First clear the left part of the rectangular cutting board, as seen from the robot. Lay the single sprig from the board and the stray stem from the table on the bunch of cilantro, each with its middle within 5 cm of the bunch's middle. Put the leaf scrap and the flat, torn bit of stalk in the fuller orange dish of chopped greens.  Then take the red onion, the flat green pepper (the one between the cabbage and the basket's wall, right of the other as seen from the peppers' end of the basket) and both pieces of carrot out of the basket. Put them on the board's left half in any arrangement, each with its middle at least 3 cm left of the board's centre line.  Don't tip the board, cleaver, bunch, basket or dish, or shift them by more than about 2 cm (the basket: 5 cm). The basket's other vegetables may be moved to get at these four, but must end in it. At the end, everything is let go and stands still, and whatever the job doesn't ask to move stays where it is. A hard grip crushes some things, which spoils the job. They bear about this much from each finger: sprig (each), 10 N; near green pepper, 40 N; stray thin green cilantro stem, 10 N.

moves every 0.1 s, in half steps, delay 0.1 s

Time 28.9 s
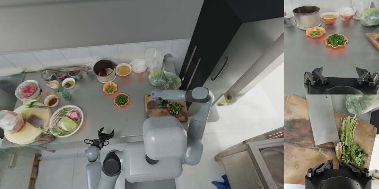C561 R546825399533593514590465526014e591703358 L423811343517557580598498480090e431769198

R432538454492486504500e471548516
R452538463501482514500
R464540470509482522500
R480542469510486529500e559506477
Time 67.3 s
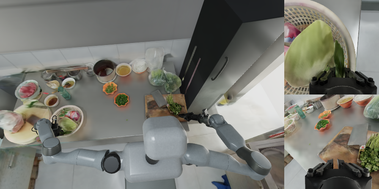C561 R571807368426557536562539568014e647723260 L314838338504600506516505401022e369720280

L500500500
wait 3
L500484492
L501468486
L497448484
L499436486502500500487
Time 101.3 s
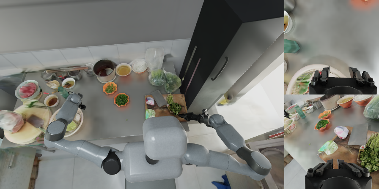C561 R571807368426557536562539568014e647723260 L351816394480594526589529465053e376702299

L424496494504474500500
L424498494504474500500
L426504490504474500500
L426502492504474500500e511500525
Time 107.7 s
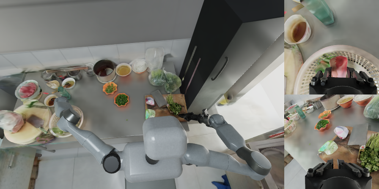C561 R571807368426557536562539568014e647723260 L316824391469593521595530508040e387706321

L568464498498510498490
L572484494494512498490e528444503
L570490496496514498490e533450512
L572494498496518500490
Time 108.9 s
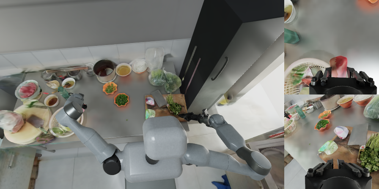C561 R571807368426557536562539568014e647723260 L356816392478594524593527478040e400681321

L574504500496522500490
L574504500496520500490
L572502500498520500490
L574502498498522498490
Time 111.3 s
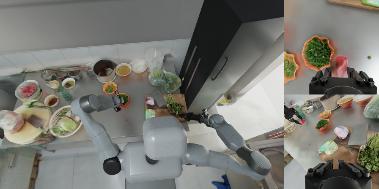C561 R571807368426557536562539568014e647723260 L442818394503595530535527410040e421671330

L574506498502524500490e495518512
L572504498502522500490
L572504498502522500490
L574504498502524500490e505518516
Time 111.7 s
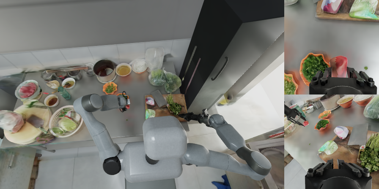C561 R571807368426557536562539568014e647723260 L458819394508595531518529406040e423674333

L570506498502524500490e497524516
L572504500504522500490
L572504500504522500490
L570504500504522500490e511520519
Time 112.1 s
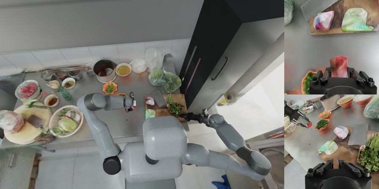C561 R571807368426557536562539568014e647723260 L472820394512594531502531405040e426677337

L568504502504522500490e503528520
L572504502504520500490
L570502504506520502490
L572502504506522502490e519524521
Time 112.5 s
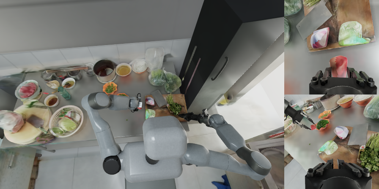C561 R571807368426557536562539568014e647723260 L487820394517593532487534407040e430680340

L572504504506522500490e511530521
L570504502504518498490
L568504502504518502490
L572502504506520502490e523528521
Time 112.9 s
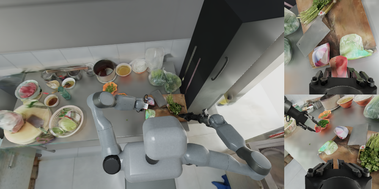C561 R571807368426557536562539568014e647723260 L499821395520592533475537411040e434684344

L570502504506520500490e513536521
L570508502504518500490
L570510504506518500490
L570510504506518500490e525538519
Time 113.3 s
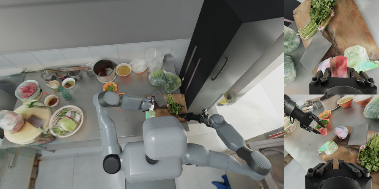C561 R571807368426557536562539568014e647723260 L515822395524591533461540417040e441690348

L566518503506516500490e519550523
L568526504506516500490
L564528501506516502490
L554540503506516502490e517566521
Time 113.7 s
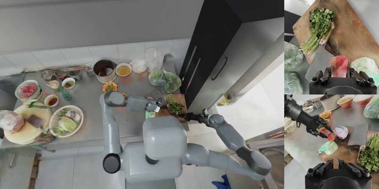C561 R571807368426557536562539568014e647723260 L529825395528590534451544425040e447698352

L544550504506514500490e499586522
L536556500504512500490
L522532501502506500490
L512528503
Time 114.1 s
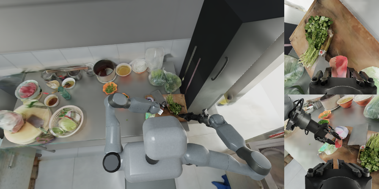C561 R571807368426557536562539568014e647723260 L538834395530589535443546432040e450711355

L506530504502502500490e490548505
L502536500e488552503
L502530500
L502522504
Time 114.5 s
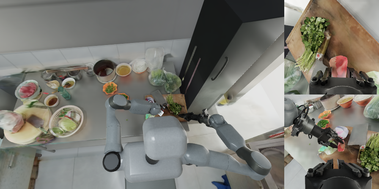C561 R571807368426557536562539568014e647723260 L539840395531589535442546433040e449719356

L500516504
L500516502502502500490e486532499
L500516502e484536499
L498516498
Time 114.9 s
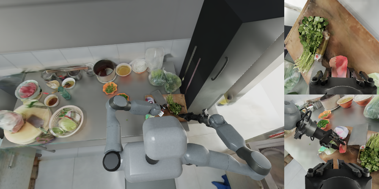C561 R571807368426557536562539568014e647723260 L540842396531588536441547435040e449723356

L500512502
L500510504
L500506504e492516500
L498504502e492514500
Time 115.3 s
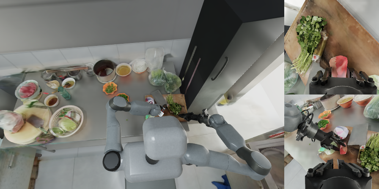C561 R571807368426557536562539568014e647723260 L540845396531588535441547434040e448727356

L496502502
L496500502
L496500502
L496502502
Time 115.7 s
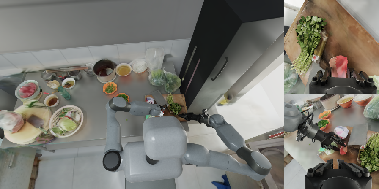C561 R571807368426557536562539568014e647723260 L540845396531588535441547434040e447728356

hold
hold
L500500500500502500515
L500500500500502500515
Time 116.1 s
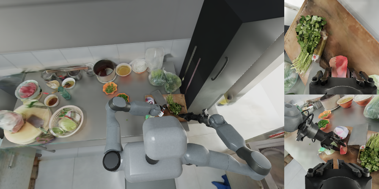C561 R571807368426557536562539568014e647723260 L540845396531588535441547434041e447728356

L500500500500500500512
hold
hold
hold
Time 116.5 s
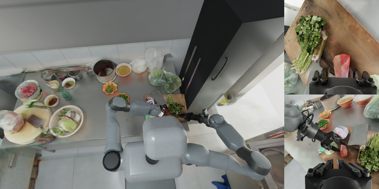C561 R571807368426557536562539568014e647723260 L540845396531588535441547434053e447728356

hold
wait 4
L491476489
L481450479
L461424478498502502500
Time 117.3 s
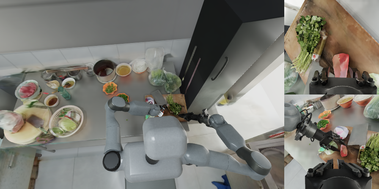C561 R571807368426557536562539568014e647723260 L538843395531588535441547434053e445725356

L447414477498502504500
L429410488500502508493e431428478
L423414488497504510493e433428472
L426434494497502510495
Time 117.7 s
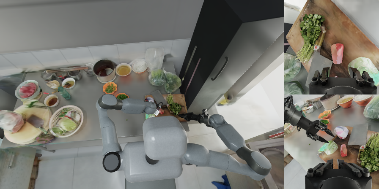C561 R571807368426557536562539568014e647723260 L526827392527590534439543434050e434713353

L434452497498502508500
L462480492
L458488498500500504500
L444488493498502506500
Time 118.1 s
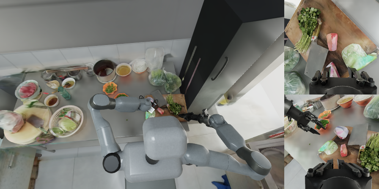C561 R571807368426557536562539568014e647723260 L514818391523592532436539434047e425703348

L426488498498502508500
L428490498497502510500
L428496496497502510500
L428496496498502508500
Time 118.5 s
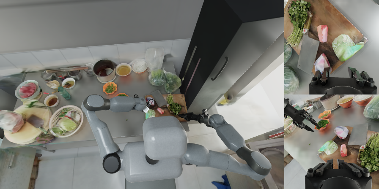C561 R571807368426557536562539568014e647723260 L501817391518594530434534433047e418698344

L426500496498500508500
L426500496497500510500
L428500496497502510500
L428498496498502508500
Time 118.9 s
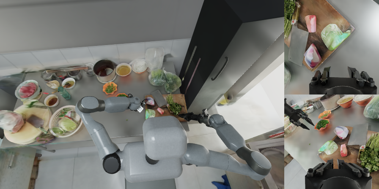C561 R571807368426557536562539568014e647723260 L488817390513595528432529433047e412695340

L426498496496502508500
L426500496495502510500
L428500500497500510500
L426498498497500510500
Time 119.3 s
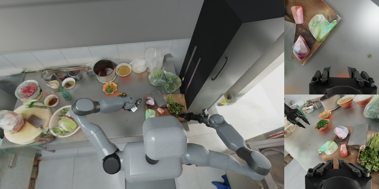C561 R571807368426557536562539568014e647723260 L473816390508596526429523434047e407692334

L426498498497500510500
L428500498497502510500
L428500498495502510500
L426498498495500510500
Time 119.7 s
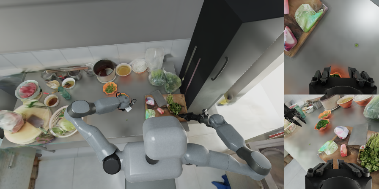C561 R571807368426557536562539568014e647723260 L457817389501597523427516434047e402689329

L424498502497500510500
L424498500497500510500
L424498500497500510500
L426498500497502510500
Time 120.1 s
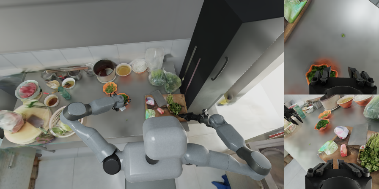C561 R571807368426557536562539568014e647723260 L442816389494598520425509434047e398688325

L426500500497502510500
L426498500498500508500
L424498500496500508500e477504477
L424498500495500510500
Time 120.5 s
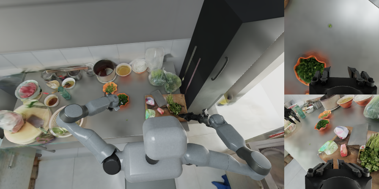C561 R571807368426557536562539568014e647723260 L428816388488598518424503435047e395687320

L426498502497500510500
L426498500497500510500
L424498500495500510500
L424498500495500510500
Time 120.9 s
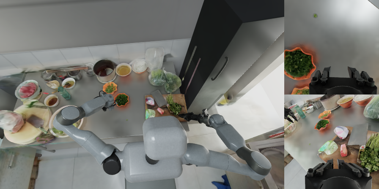C561 R571807368426557536562539568014e647723260 L413816388482597515424496436047e392687317

L424498500497500510500
L424498498497500510500
L424498500495502510500
L424498502495502510500
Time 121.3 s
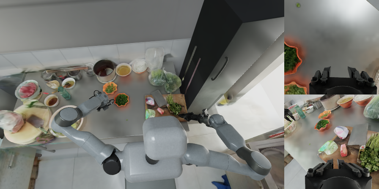C561 R571807368426557536562539568014e647723260 L398816387476596513423489437047e390688315

L424498500497500510500e485512485
L426498500497500510500e483512485
L426500498496500508500
L426500498496500508500
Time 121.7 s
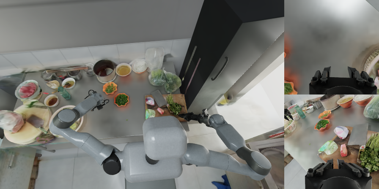C561 R571807368426557536562539568014e647723260 L383816387469595510424482438047e388689313

L422500498497500510500
L426500498497500510500
L426502496496500508500
L424502496496500508500
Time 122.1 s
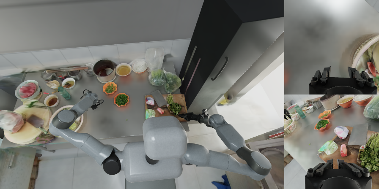C561 R571807368426557536562539568014e647723260 L369816387463593508425476439047e387690312

L422500498496500508500
L426500498496500508500
L424500498495500510500
L424502496495500510500
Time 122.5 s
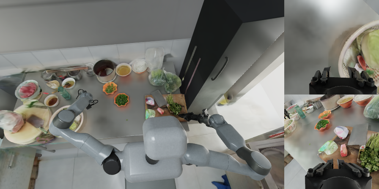C561 R571807368426557536562539568014e647723260 L356816387459591506425471440047e386692312

L424502496496500508500
L424500496498500508500
L422500496498500508500
L424500494496500508500
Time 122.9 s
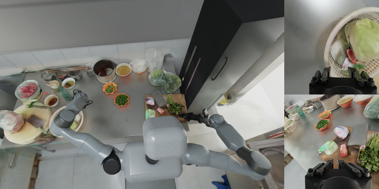C561 R571807368426557536562539568014e647723260 L339816386453588504427464442047e386695313

L424500496496500508500
L424502498496500508500
L422504496496500508500
L422504496496500508500
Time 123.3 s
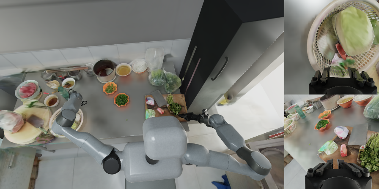C561 R571807368426557536562539568014e647723260 L325816386449586502429459443047e386699316

L452500497498500506500e511508521
L460502500500500506500e513508523
L460504502498500504500
L452506495498500506500
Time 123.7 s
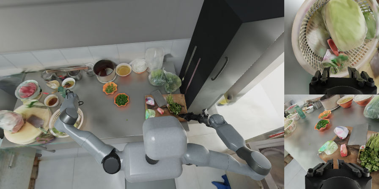C561 R571807368426557536562539568014e647723260 L315817386446584500430456444047e387702319

L470502498
L478506501
L478508501e511512519
L478508499e513512521
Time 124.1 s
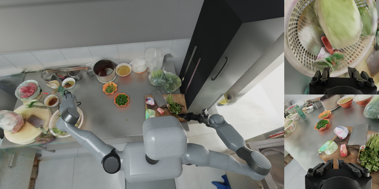C561 R571807368426557536562539568014e647723260 L309818385445583500431454444047e388705321

L480504499498500504500
L484506499
L490506501
L490506501
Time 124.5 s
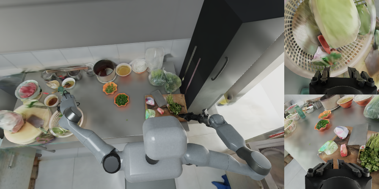C561 R571807368426557536562539568014e647723260 L305820385444583499432453445047e389707324

L490506501
L490504499
L494502500e509502513
Le509500513
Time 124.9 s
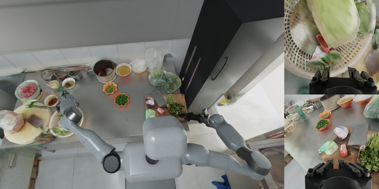C561 R571807368426557536562539568014e647723260 L303820385444583499431453444047e389709324

hold
hold
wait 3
L504514492494502502500
L507530482486502503500
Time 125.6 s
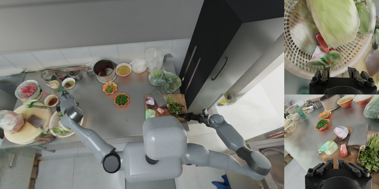C561 R571807368426557536562539568014e647723260 L303820385444583499431453445047e390709326

L507548482484502503500
L503554488488502503500
L502558494
L502562498
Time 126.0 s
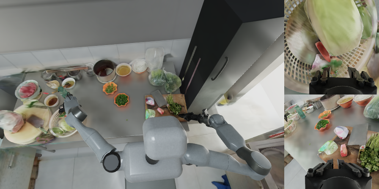C561 R571807368426557536562539568014e647723260 L304830382442581492432446451047e393717330

L500560502
L500552502e517552517
L500536504e515538513
L496524502
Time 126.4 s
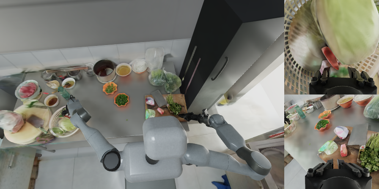C561 R571807368426557536562539568014e647723260 L305842382442581492432446451047e395727332

L496524500
L500524500
L502520502
L502510502
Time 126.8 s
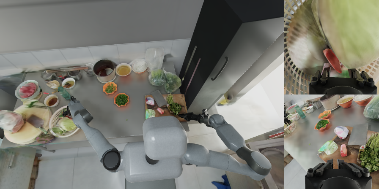C561 R571807368426557536562539568014e647723260 L304846381441581492432446451047e396732333

L502508502
L502510502
L504514500
L504514500
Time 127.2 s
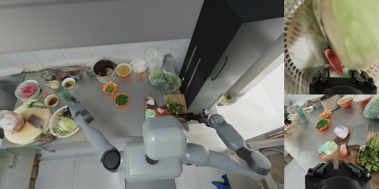C561 R571807368426557536562539568014e647723260 L304848382441581492432446451047e397735333

L502514502
L502508502500500498492
L502502502500500498492
L500498502500498500484
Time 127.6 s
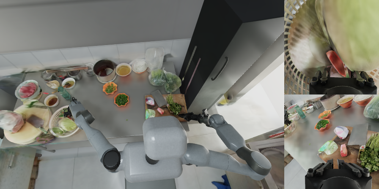C561 R571807368426557536562539568014e647723260 L304850382442581492432446451043e397737333

L500500500500498500484
L502500500500500500484
L502500500500500500484
L502500500500500500484
